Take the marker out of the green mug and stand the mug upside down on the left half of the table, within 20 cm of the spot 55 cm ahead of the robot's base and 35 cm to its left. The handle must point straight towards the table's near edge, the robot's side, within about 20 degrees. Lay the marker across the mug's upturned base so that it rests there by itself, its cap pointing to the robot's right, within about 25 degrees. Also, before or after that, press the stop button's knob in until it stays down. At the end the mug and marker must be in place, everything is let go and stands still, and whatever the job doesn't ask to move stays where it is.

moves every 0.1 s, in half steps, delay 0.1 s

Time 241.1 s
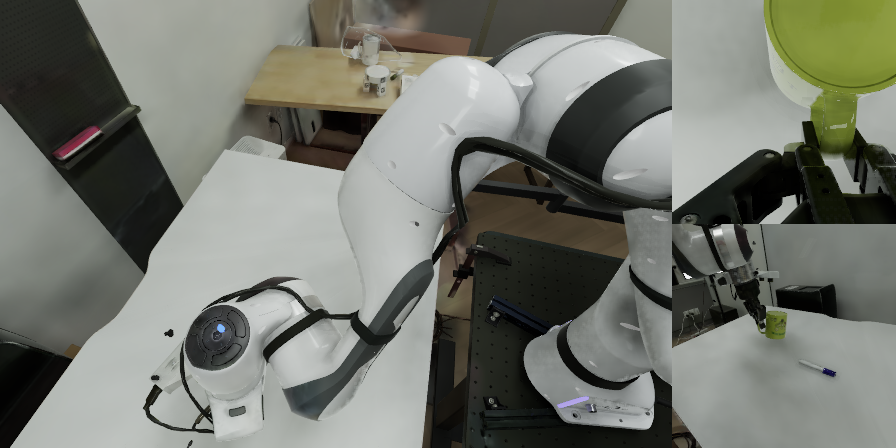C552 R463683290485599509548499588018e558546315

R450560435509466532490
R459556443505474525490
R464558456503482518490
R468558467499488513490
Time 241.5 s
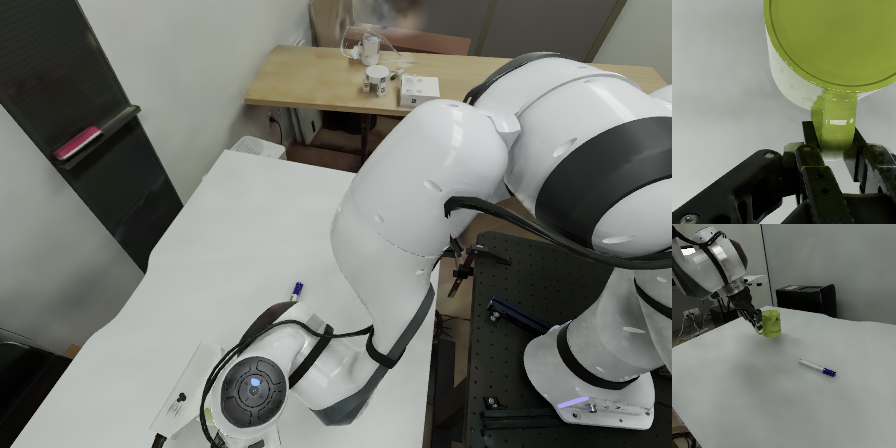C552 R458688283469594513533498594018e554549308

R471560475496490510490
R476560476496492507490
R480554477495494506490
R484552478495498503490
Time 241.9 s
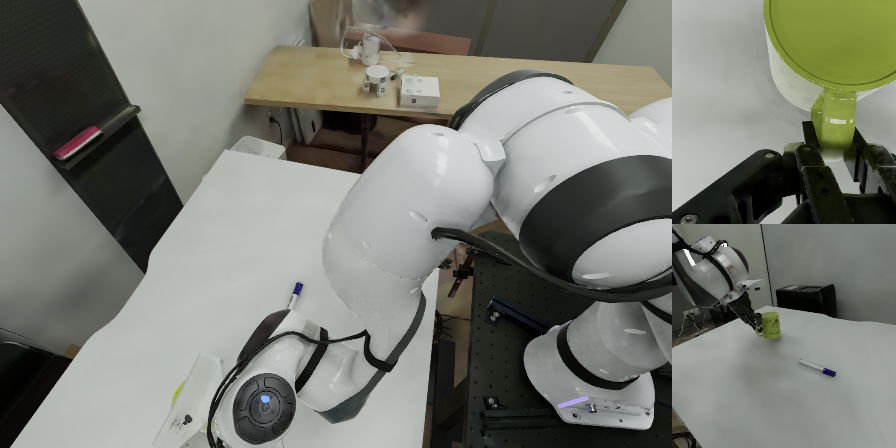C552 R456692281465593513528497596018e552552304

R486550477493498502490
R487546478493498502490
R487548481493498502490
R489548482493498502490
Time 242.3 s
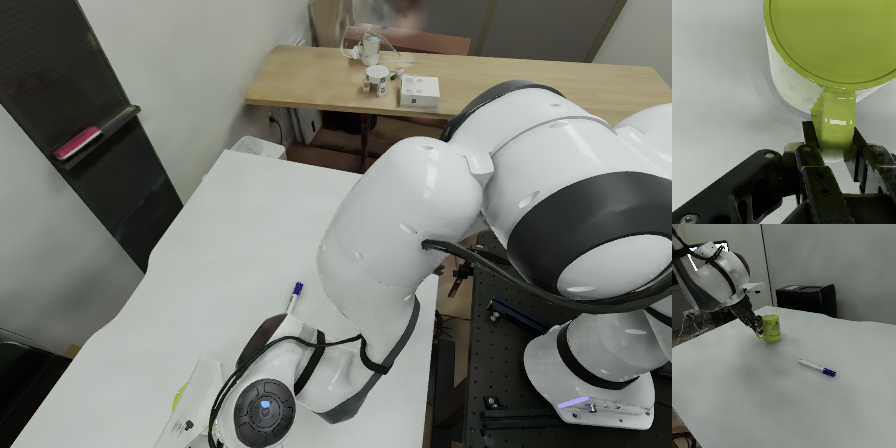C552 R456694281465593514528497596018e550554303

R490546481493498502490
R491540479492498503490
R491536479492498503490
R493534481493500502490
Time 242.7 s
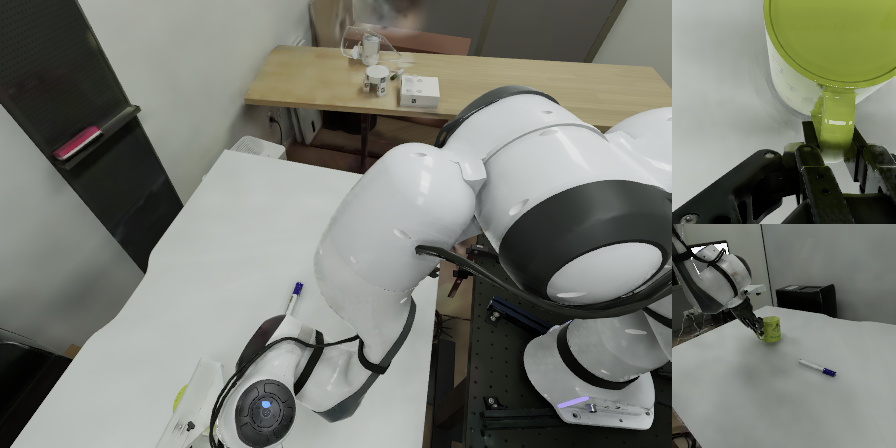C552 R455696281464592513528497596018e549555303

R493534481493500502490
R493534481493498502490
R496534483494498500490
R501530487
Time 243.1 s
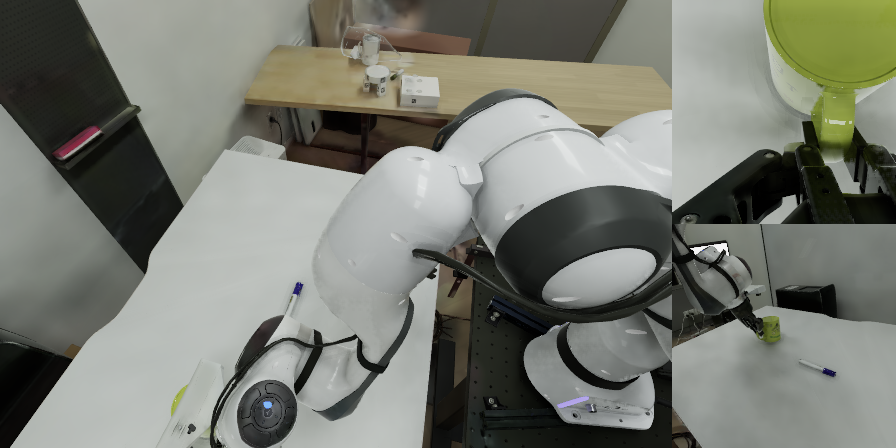C552 R454697280463592512528499596018e549556303

R502524491
R503516497
R503510500
R504510501
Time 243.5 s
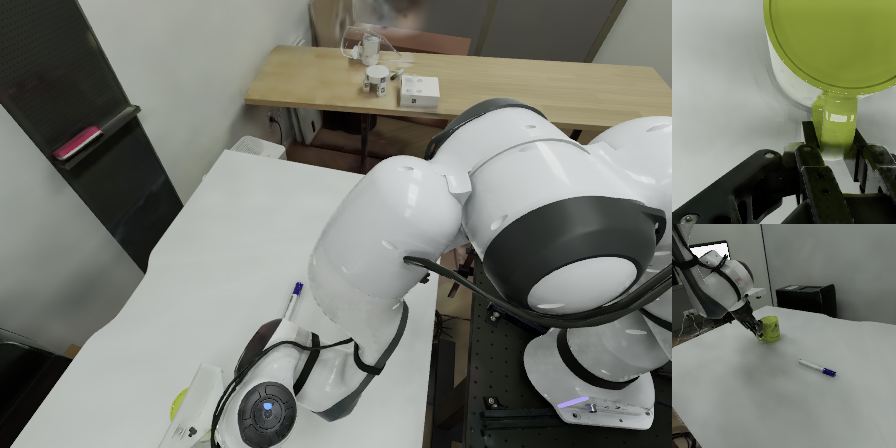C552 R454699279462592510527500596018e547558303

R504510501
R506510500500500497522
R507510501500500497522
R507510501500500497522
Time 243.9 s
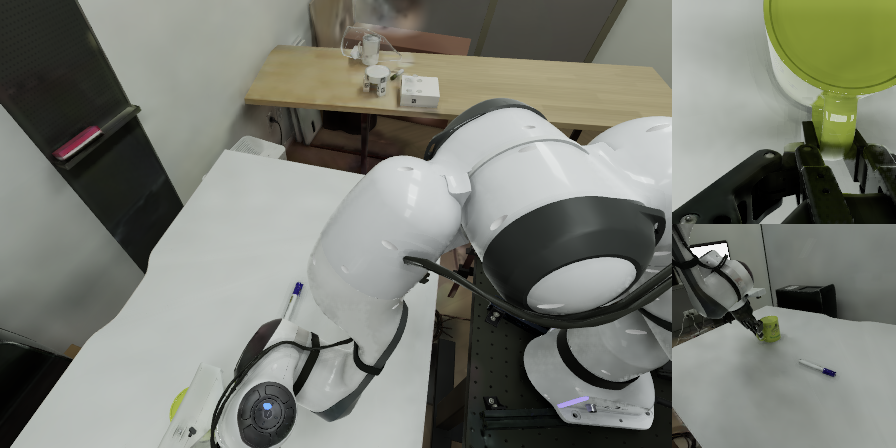C552 R454699279463592510527500596022e547559303

R504504501500500497514
R502496501500500500505
R499488502
R500488503
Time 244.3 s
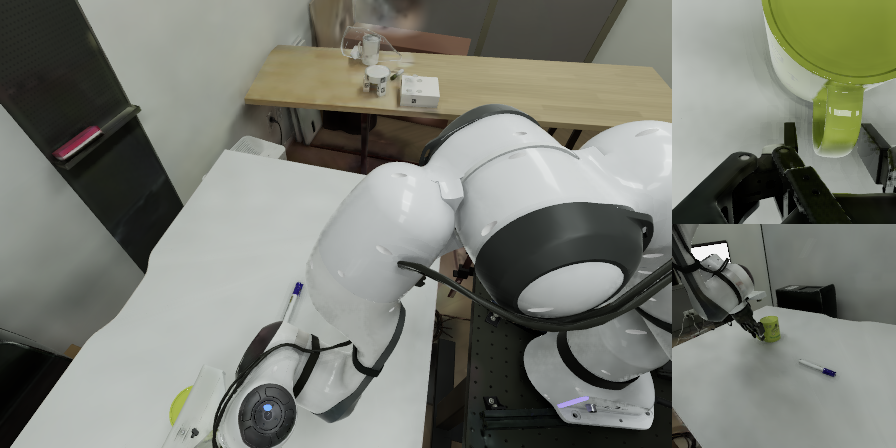C552 R454701278463593510527500596041e547560303

R503490503
R504490501
R504490501
R506492502
R506492502
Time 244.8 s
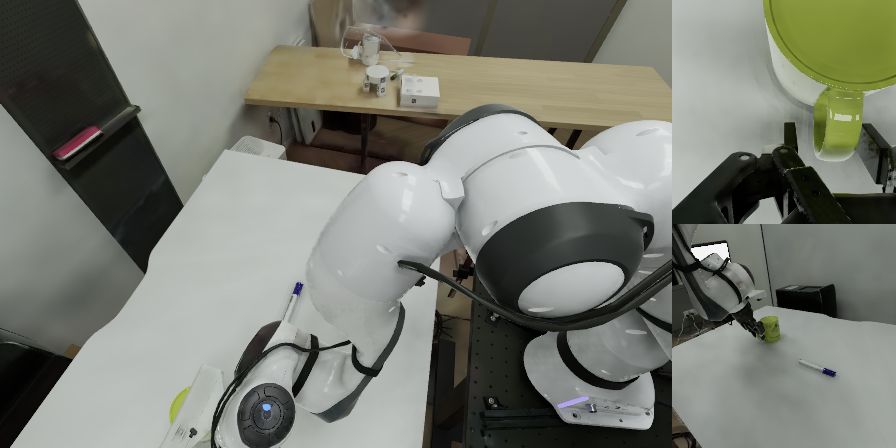C552 R453701278463592510527500596041e547560303

R509496502
R527456497
R542414491
R556384503498510496500
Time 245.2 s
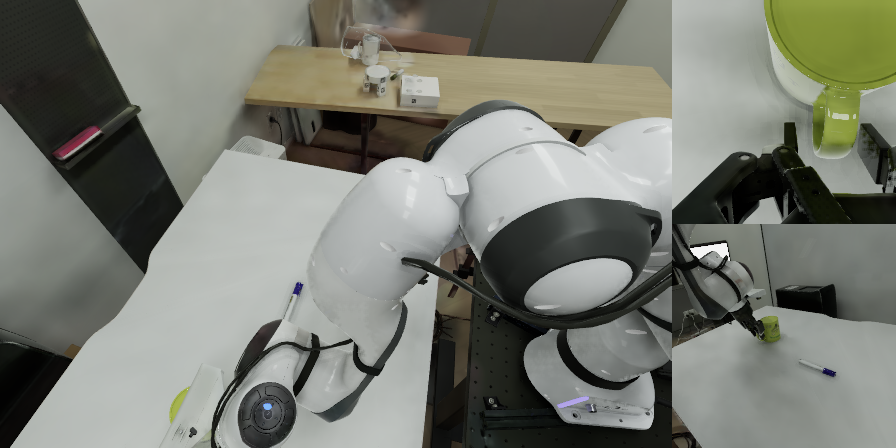C552 R454698278463592510527501596041e548557303

R565368522500518494500
R566400555501532490500
R562436578501542487500
R554474587498548485500
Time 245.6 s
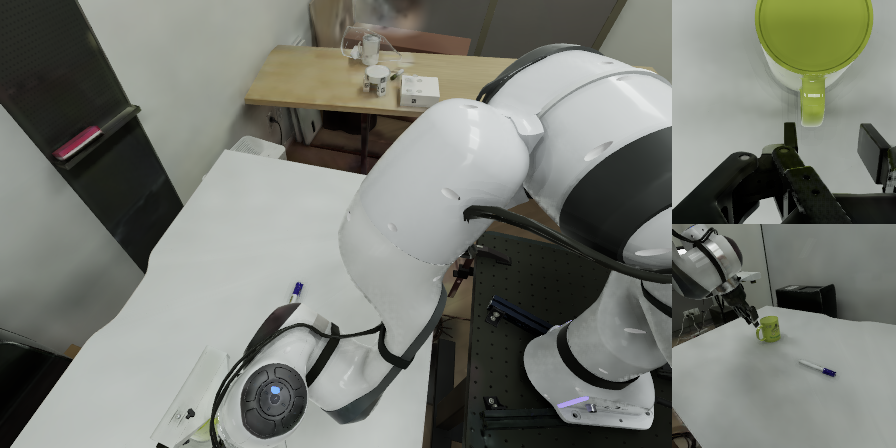C552 R460682280464593510537504593041e557545305

R543498588495550485500
R534510586495552485500
R528512580493554486500
R525508578492556488500
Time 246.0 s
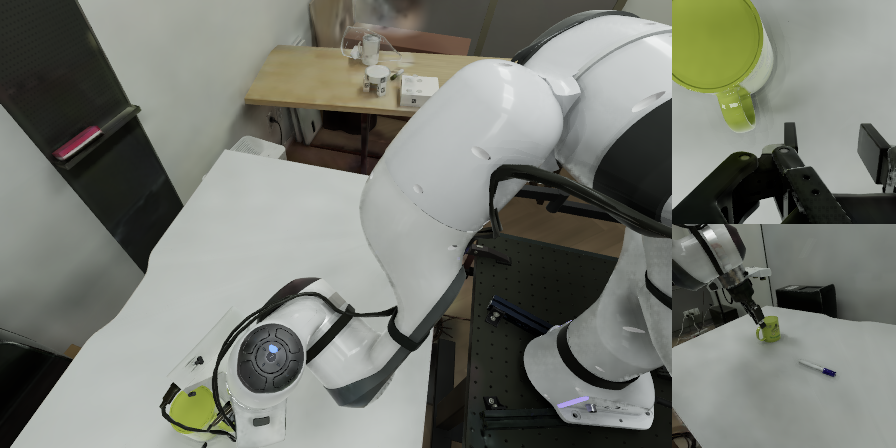C552 R466680294474595515558503581041e562541309

R522506575492556488500
R524504576492556488500
R524504576491558489500
R521502577491558489500
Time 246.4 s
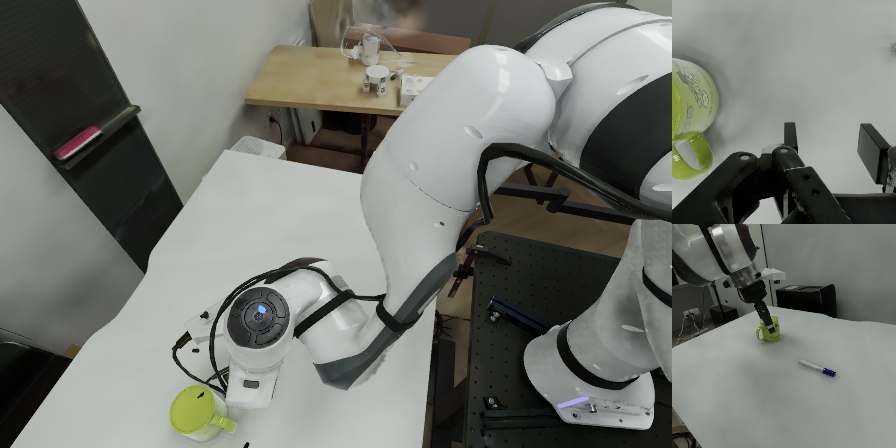C552 R469682306483597516577503563041e563540312

R519502575489558491500
R518502574489556491500
R515502574488556492500
R513502573488556492500
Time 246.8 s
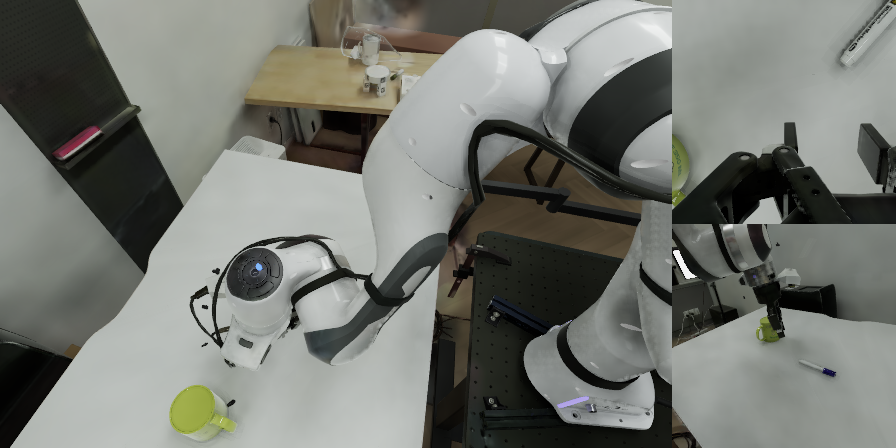C552 R473683318490599514592503540041e564540317

R511504573488556492500
R511504573487556494500
R509506572487556494500
R507508568487554494500
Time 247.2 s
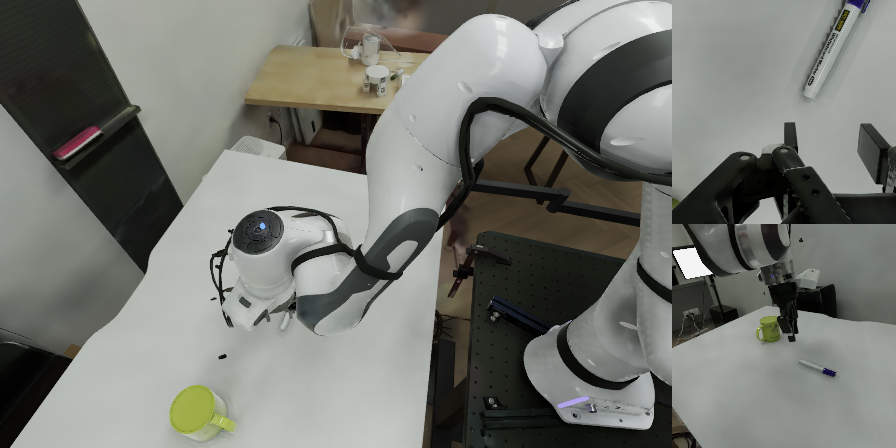C552 R476683330495599510599504514041e566540321

R504510559487548494500
R499512547488542495500
R495512527491528495500
R491514519493524496504
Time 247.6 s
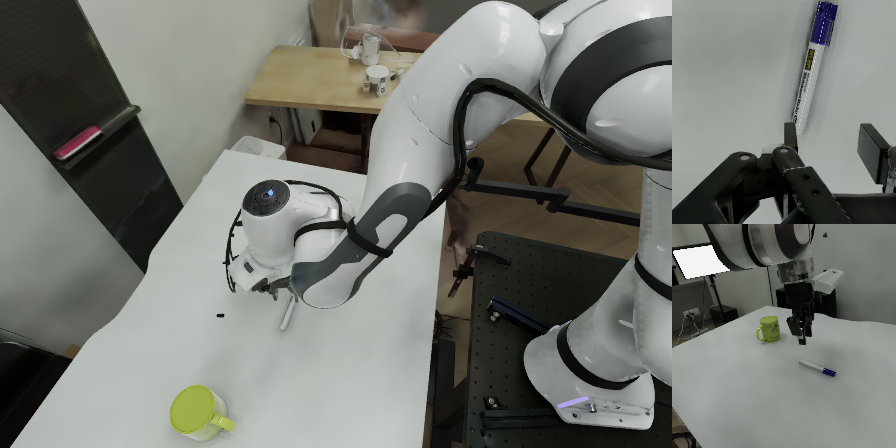C552 R479683340497600505600503492041e567540325

R490514515494522495500
R490514515494522495500
R490514518494520495500
R491514519494518495500
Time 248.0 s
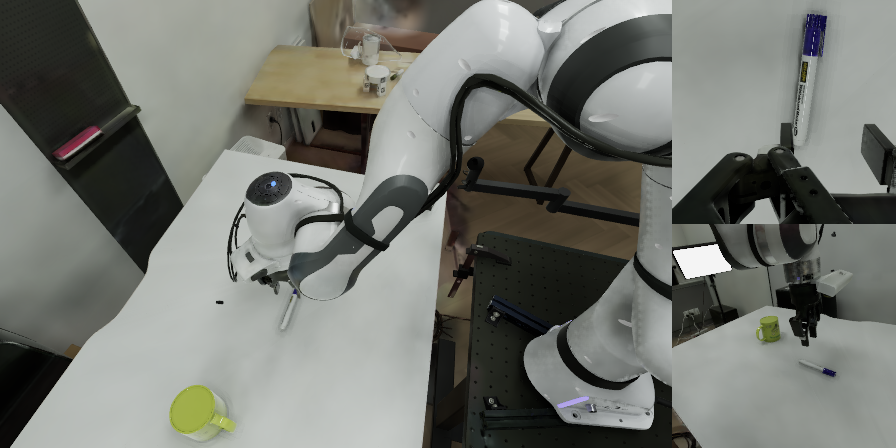C552 R479683343498600504599503483045e568541326

R493514520494518495500
R493514520494518495500
R491514516494514495500
R488514511494510495500
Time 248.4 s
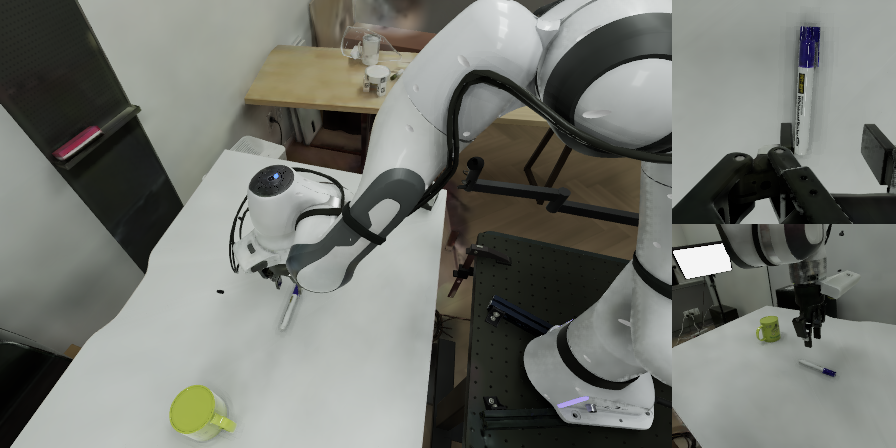C552 R480683346498600502597503476045e568541328

R488514505495508496500
R487514499495506496500
R486512498497504495500
R486512498497504495500
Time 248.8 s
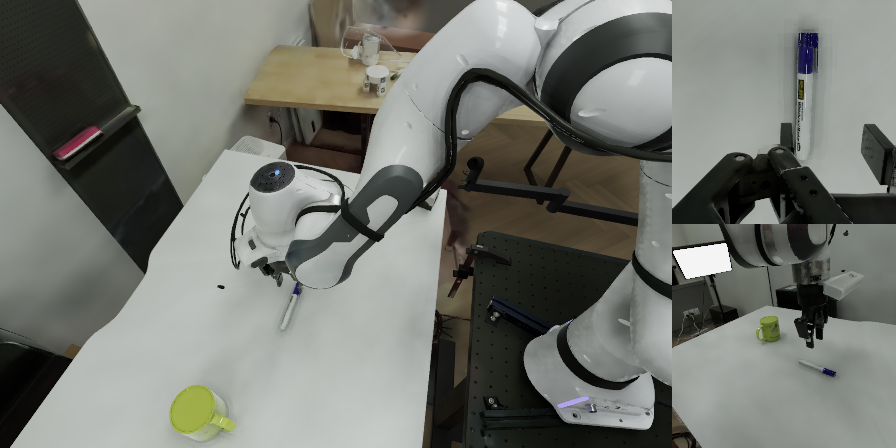C552 R480683347498600501597502474045e568541328

R486510498497504497500
R488508495
R494506495
R498502496
